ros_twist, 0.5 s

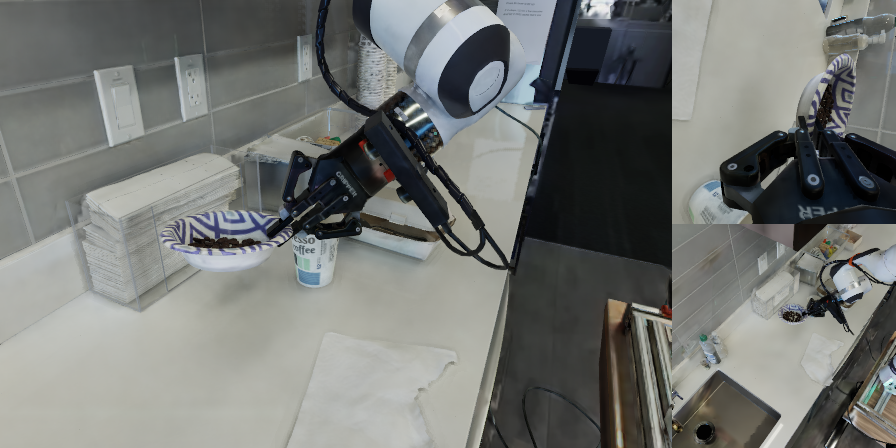R 517 43 163, 58 54 -61, 56 29 78, 11. Camera 237 459 435, 39 -80 -46, -89 -45 2

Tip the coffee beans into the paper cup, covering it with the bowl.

twist: {linear: {x: -0.027, y: -0.088, z: 0.008}, angular: {x: 0.54, y: 0.22, z: -0.48}}
gripper: {position: 0.011}
